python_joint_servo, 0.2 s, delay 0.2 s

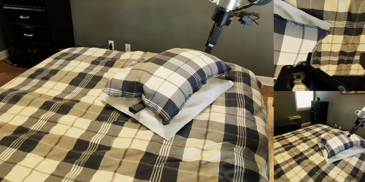R joints 4 -38 -7 -158 6 136 -14, 403 9 449, 27 14 -95, -15 98 10, 88. Camera 273 1056 831, 33 -81 -49, -92 -38 0
arm.servo_j([0.073, -0.659, -0.118, -2.757, 0.105, 2.375, -0.238])
arm.gripper.move(0.088)

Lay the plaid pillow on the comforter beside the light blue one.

arm.servo_j([0.032, -0.505, -0.200, -2.709, 0.100, 2.539, -0.285])
